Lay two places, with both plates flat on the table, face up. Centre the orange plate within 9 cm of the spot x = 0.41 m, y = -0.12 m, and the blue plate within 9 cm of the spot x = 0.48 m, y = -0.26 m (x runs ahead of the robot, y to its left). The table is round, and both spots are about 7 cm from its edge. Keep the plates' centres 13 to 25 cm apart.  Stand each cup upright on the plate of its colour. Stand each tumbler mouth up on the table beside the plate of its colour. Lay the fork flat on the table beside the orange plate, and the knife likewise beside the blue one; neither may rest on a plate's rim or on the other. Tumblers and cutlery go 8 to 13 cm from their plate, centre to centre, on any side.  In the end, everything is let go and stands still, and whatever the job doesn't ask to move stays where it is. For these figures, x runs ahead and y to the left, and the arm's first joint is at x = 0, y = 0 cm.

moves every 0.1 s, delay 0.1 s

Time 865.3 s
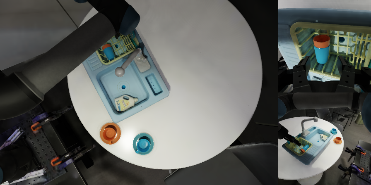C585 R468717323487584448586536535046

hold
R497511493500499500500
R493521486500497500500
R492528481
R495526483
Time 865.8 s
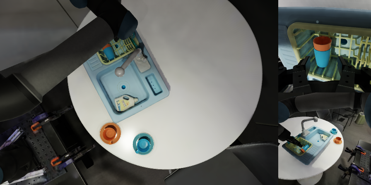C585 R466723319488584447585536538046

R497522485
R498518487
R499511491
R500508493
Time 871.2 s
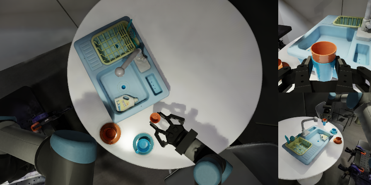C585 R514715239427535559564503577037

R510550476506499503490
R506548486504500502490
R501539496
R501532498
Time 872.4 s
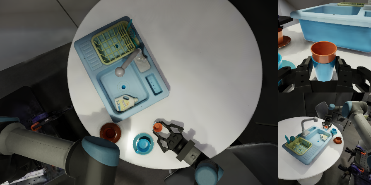C585 R517741231426527561564500577037

R500501500500500500521
R500500500500500500514
hold
hold
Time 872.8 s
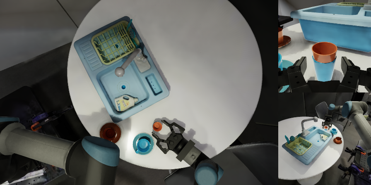C585 R517741231426527561564500577058

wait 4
R503489498
R505478496
R506465495
R505458496
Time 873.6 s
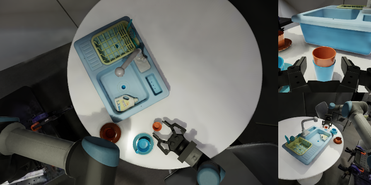C585 R518737230425527561564500577058

R503464498491502491500
R501475499482505484500
R499486500475507478500
R500489501475508478500
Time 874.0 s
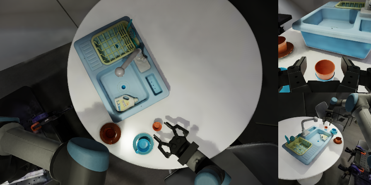C585 R519727229432543559566503575058

R499493501475507478500
R499494501476507478500
R499496501476507478500
R500495501476508478500
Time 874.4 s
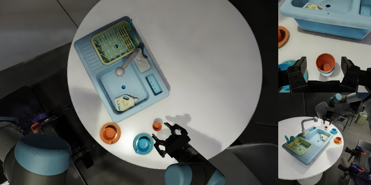C585 R518726229452575546574506567058

R500496501475508478500
R499496501475507478500
R499496501477506480500
R499496501479506481500
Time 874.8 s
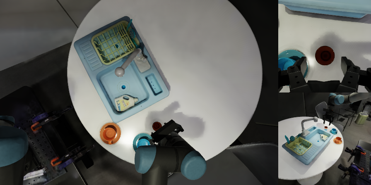C585 R518726229482597519582504557058

R500496501483506484500
R499496502485505486500
R500496501491503492500
R499496501496501496500
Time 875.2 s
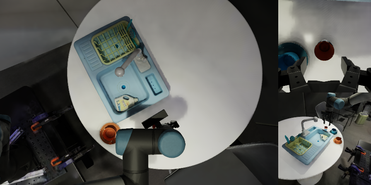C585 R518726229498600502586501551058

R500496501
R500496501
R501496501
R500496501
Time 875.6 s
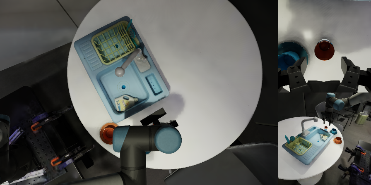C585 R518726229499600500586501551058

R500497501
R500498500
hold
hold
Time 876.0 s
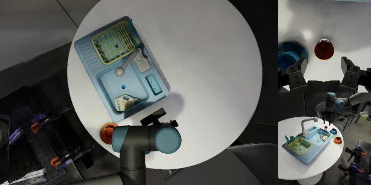C585 R518725229500600500586500551058

R498509504
R496520509
R496526508
R497526504
R498517500
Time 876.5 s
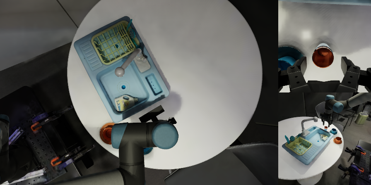C585 R517730231501600500586499551058

R498511500
R499506500500500501460
R499505500500500501460
R499505500500500501460
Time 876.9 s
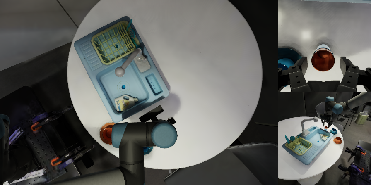C585 R517733231501600500586499551048

R499504500500500501460
R499504500500500501463
R498504500500500501463
R498504500500500501463
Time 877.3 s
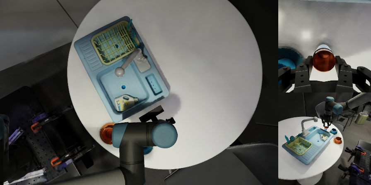C585 R517733231501600500586500551038

R499504500
R498504500
R498504500
R498504500
R498491500
R498479500
R499470500
R500470500
R500480500
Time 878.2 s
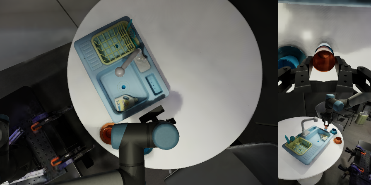C585 R517726231500600500586500551038

R500490500
R500498500
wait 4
R495488500
R490477500
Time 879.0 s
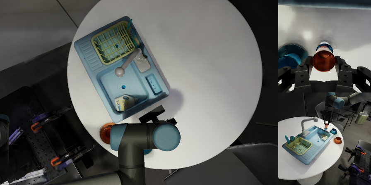C585 R517722231500600500586500551038

R466481500
R446495499
R431509499
R434512499
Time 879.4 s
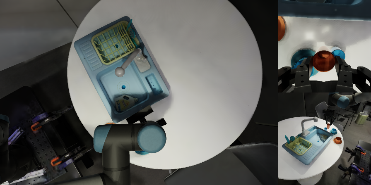C585 R503718231500600500586500551038

R451528500
R466541500
R486544500
R492539500
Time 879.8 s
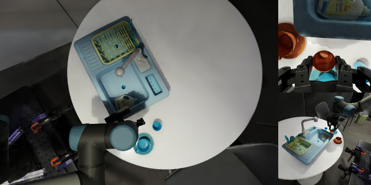C585 R487727231500600500586500551038

R499527501
R498521500
R498511500
R498509500
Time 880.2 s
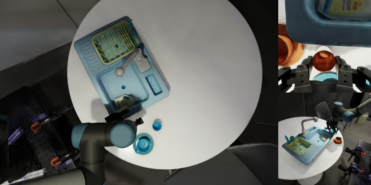C585 R486736231500600500586500551038

R498506500
R498505500
R498503500500500501519
R498503500500500501519
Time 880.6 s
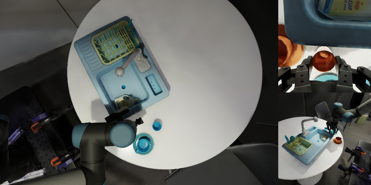C585 R486737231500600500586500551038

R499503500500500501519
R499502500500500500511
hold
hold
